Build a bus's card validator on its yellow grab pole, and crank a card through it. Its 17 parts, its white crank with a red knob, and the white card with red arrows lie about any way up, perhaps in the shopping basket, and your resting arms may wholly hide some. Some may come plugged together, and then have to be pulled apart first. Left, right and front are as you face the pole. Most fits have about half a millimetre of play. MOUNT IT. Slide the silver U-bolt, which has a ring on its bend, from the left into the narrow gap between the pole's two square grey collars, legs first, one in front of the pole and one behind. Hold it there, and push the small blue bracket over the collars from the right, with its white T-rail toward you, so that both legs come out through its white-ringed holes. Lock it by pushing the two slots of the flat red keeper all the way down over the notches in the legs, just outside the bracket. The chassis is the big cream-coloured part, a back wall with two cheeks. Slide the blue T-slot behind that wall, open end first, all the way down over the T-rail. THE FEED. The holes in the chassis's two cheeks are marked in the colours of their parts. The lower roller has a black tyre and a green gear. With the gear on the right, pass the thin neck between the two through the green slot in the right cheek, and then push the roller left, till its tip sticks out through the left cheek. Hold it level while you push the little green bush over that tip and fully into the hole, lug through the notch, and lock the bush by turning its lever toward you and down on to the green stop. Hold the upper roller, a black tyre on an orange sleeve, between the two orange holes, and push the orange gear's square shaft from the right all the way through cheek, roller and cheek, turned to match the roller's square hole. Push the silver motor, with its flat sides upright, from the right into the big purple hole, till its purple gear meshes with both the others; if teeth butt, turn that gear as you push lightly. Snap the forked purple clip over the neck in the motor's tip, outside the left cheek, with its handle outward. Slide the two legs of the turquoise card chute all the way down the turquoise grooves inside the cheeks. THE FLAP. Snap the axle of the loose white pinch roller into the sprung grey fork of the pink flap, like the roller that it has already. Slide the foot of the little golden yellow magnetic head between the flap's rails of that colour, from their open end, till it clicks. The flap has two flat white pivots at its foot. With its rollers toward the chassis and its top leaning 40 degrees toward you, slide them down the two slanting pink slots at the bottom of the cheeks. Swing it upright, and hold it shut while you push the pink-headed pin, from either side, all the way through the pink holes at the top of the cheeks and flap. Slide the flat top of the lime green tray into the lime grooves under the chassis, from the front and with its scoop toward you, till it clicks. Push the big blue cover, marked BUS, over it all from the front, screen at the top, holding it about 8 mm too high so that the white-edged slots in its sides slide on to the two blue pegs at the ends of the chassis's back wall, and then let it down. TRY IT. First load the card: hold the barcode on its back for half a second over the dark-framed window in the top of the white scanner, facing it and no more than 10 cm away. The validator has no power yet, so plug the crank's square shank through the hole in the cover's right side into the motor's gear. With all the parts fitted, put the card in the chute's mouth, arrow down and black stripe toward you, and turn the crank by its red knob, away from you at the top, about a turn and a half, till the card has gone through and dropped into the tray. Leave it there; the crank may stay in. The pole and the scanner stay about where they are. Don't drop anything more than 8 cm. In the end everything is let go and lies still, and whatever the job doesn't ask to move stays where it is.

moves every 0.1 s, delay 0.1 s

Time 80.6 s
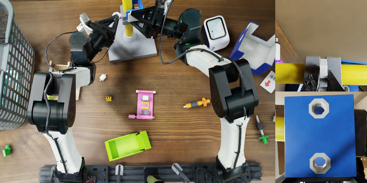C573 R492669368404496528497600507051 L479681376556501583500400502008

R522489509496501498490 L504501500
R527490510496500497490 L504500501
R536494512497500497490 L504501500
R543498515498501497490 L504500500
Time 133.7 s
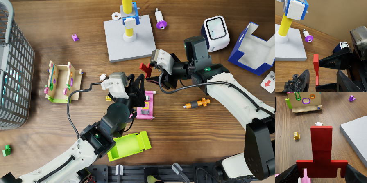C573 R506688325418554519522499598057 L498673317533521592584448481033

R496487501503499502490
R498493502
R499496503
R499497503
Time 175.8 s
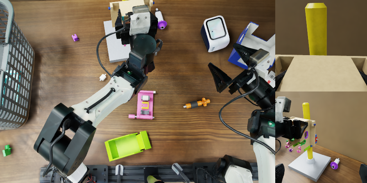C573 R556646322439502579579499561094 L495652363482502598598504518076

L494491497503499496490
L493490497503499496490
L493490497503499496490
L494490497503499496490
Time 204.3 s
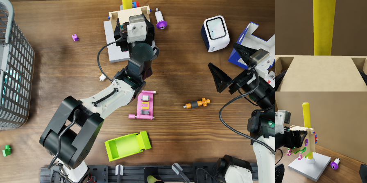C573 R556646322439502579579499561094 L493662362480502598598499520076

L499507499496500505490
L498508499497500502490
L497510498496500501490
L499512498496501501490
L499513498496501502490
L501514497496501503490
L502515497496501504490
L503517497496501505490
L503518497495501506490
L501519498495500505490
L499519499495500504490
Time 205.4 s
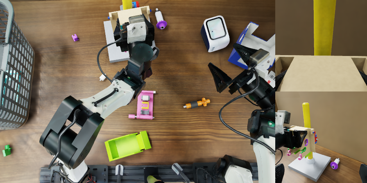C573 R556646322439502579579499561094 L493662362480501598598498520076

L498521499495500503490
L499522498496501502490
L501523498495501504490
L503523498494501506490
L504524498494501507490
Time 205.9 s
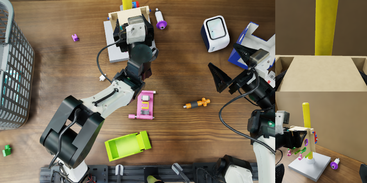C573 R556646322439502579579499561094 L493662362480500598598496520076

L504525498494501508490
L502526499494501507490
L501526500494501506490
L501526500494501505490
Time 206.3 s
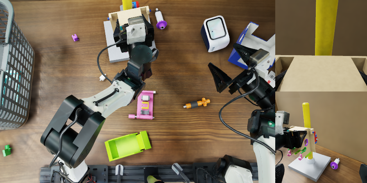C573 R556646322439502579579499561094 L493662362480500598598496520076

L501526500494501504490
L503526499494501505490
L504526499494501506490
L504526499494501506490
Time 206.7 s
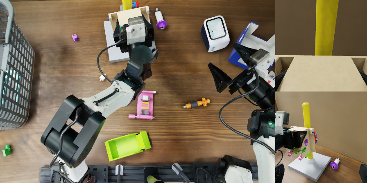C573 R556646322439502579579499561094 L493662362480499598598496520076

L504526499494502506490
L503526499494502505490
L504526499494502505490
L504526499493502505490
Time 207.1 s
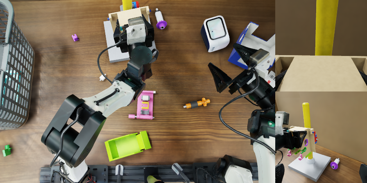C573 R556646322439502579579499561094 L493662362480499598598496520076

L504526499493502505490
L504526499493502505490
L504526499494502505490
L504526499494502505490
L504526499493502505490
L504526499493502505490
L504526499493502505490
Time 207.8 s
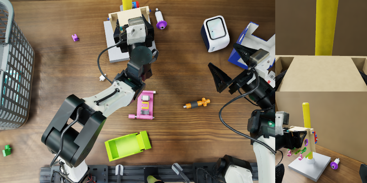C573 R556646322439502579579499561094 L493662362480499598598496520076

L504526499493502505490
L500500500500500500490
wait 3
L502503500496499503490
L504505500493497505490
L504508499495498505490
L501511498498498505490
L500513499498502505490
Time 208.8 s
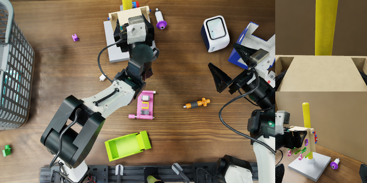C573 R556646322439502579579499561094 L493662362479500598598497521076

L498513499498505505490
L499513500494506506490
L501512501491507506490
L503511501491503506490
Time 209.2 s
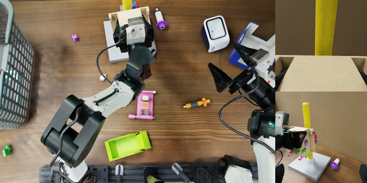C573 R556646322439502579579499561094 L493664362482502598598498518076

L504504500493498505490
L504504500496495505490
L503504499498493505490
L501507499501495505490
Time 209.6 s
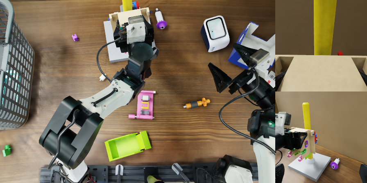C573 R556646322439502579579499561094 L493664362480504598598498520076

L499508499503497505490
L497508499501501504490
L497508499499505503490
L499508499496506503490
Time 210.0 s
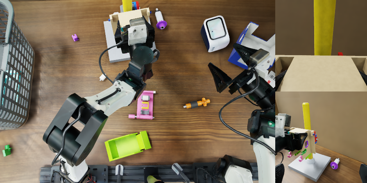C573 R556646322439502579579499561094 L493664362480500598598498520076

L499507501493507505490
L502502500493502505490
L504500500493499506490
L504500499496495506490
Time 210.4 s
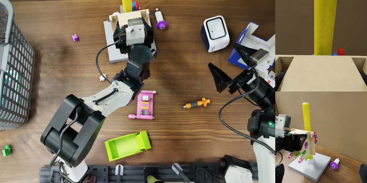C573 R556646322439502579579499561094 L493666362482505598598498518076

L504499499500493505490
L500502499502494505490
L499503499504497505490
L498503499502502504490
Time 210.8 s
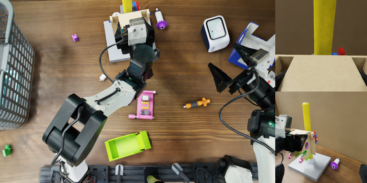C573 R556646322439502579579499561094 L493666362479502598598499521076

L497504499500505504490
L499503499497505504490
L500501500495505504490
L501499499496502504490
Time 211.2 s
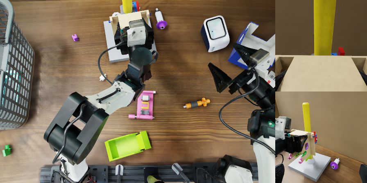C573 R556646322439502579579499561094 L493668362481502598598498519076

L503495498498499504490
L503496498498499504490
L501496499498498504490
L501496499498498504490
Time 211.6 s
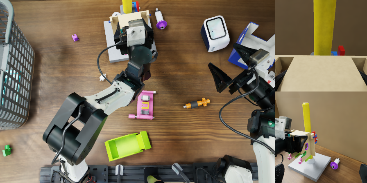C573 R556646322439502579579499561094 L493668362481503598598498519076

L500496499498499504490
L501495499499499504490
L501496499499499504490
L500496499499499504490
L501496499499499504490
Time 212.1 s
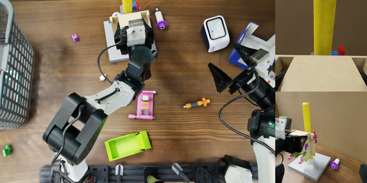C573 R556646322439502579579499561094 L493668362481504598598498519076

L501495499499500504490
L500496499500500503490
L500496499
L500496499
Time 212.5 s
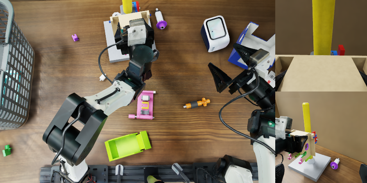C573 R556646322439502579579499561094 L493668362481504598598500519076

L500496499
L500496499
L499497499
L499497499
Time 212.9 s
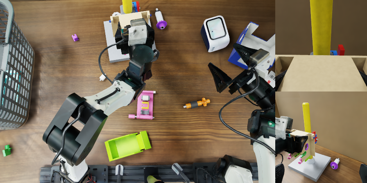C573 R556646322439502579579499561094 L493668362481504598598502519076

L499497499
L500501500500500500490
L500504501499500501490
L500504501499500501514
L500504501500500501514
L500504500500500501512
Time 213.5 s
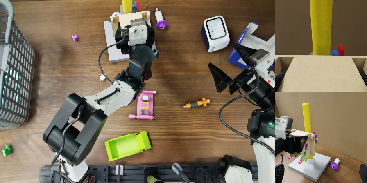C573 R556646322439502579579499561094 L493668362481504598598504519088

L500504501
L500504501
L500504501
L501504493
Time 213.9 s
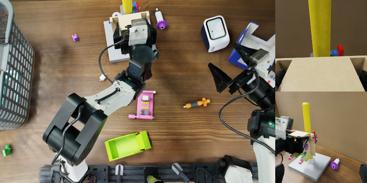C573 R556646322439502579579499561094 L493667362481504598598504519088

L503504486
L502505486
L500503484499500498500
L499498483
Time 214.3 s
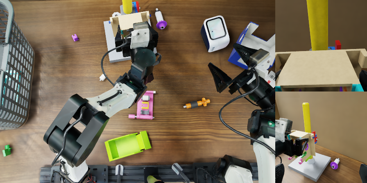C573 R556646322439502579579499561094 L495669360481505598598505519089

L500497483
L499498485
L499499486
L499500486
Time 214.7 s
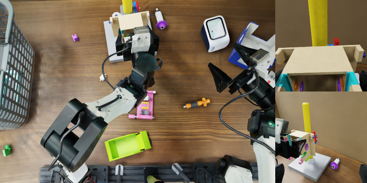C573 R556646322439502579579499561094 L496668355481505598598505518089

L499499487
L499498487
L498499490
L498499493
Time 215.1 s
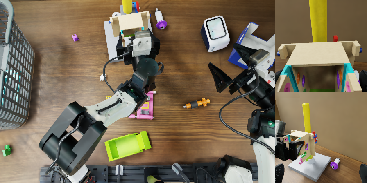C573 R556646322439502579579499561094 L496668353481505598598505519089

L498499495
L498499495
L498499495
L498499496
L498499497
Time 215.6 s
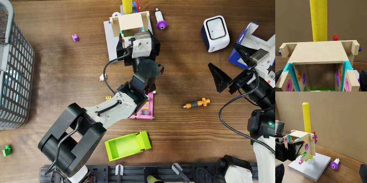C573 R556646322439502579579499561094 L496668352481505598598504518089

L498500498
hold
hold
hold
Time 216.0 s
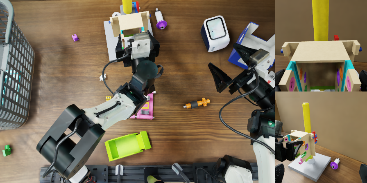C573 R556646322439502579579499561094 L496668351481505598598503519089

hold
R513508504498506498500
R525516508495511496500
R526515509495511495500
R530516509496512493500
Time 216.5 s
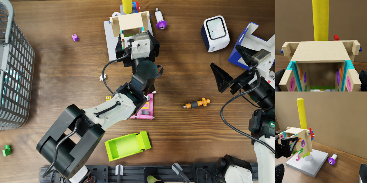C573 R561651323444508583583503556094 L496668351481505598598503519089

R534515508495513491500
R534512507496513491500
R535511506496512490500
R538512504495512489500
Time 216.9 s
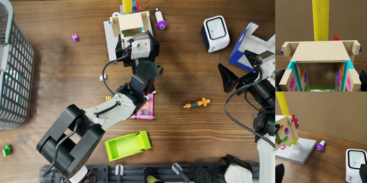C573 R571659325456520587589504544094 L496668351481505598598503519089

R535511503495511489500
R535511500495511488460
R537512498494511488460
R535512497494510489460
